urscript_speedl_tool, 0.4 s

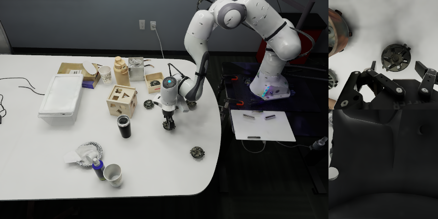R 22 1098 800, -1 100 1, 28 2 -96, 88. Camera 1140, 0 77 64, 100 0 0

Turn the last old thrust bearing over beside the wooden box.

speedl(in_tool([-0.040, -0.102, -0.058, 0.73, 0.20, -1.04]), a=5)
rq_move(1)
